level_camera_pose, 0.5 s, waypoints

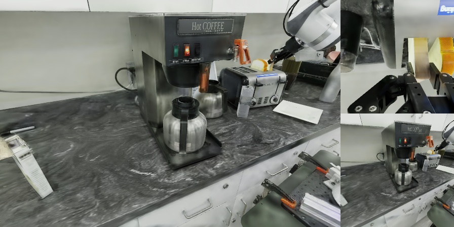R 548 191 907, -21 70 69, -97 -3 -26, 28. Camera 424, -1 48 88, 100 2 0
R637548477479570569403497474028

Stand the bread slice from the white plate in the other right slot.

R638547479481570569403500474038
